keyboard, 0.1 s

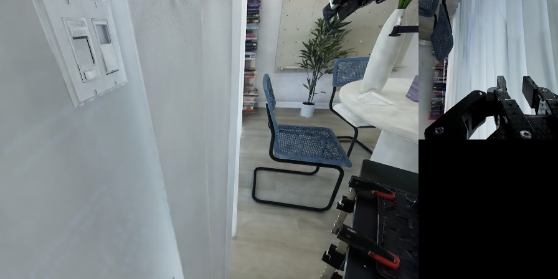R 220 -5 409, -19 56 81, -97 0 -23, 23. Camera 433, -1 52 86, 100 2 0

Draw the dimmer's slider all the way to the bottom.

> a18 r4 s22 q3 x7
